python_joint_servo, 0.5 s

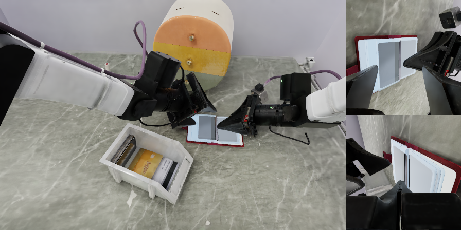R joints -2 116 51 14 -55 36, 374 -168 30, 39 81 -44, -5 -46 -89, 0. L joints -41 123 76 14 11 -57, 384 -106 59, 50 -67 -55, -5 -65 76, 70. Camera -14 -20 501, 66 -1 -75, 1 -100 3
right.servo_j([-0.035, 2.026, 0.886, 0.247, -0.960, 0.623])
right.gripper.move(0.000)
left.servo_j([-0.716, 2.153, 1.320, 0.239, 0.183, -1.001])
left.gripper.move(0.070)

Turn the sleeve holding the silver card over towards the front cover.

right.servo_j([-0.036, 2.030, 0.894, 0.226, -0.955, 0.610])
left.servo_j([-0.717, 2.170, 1.324, 0.238, 0.180, -0.995])
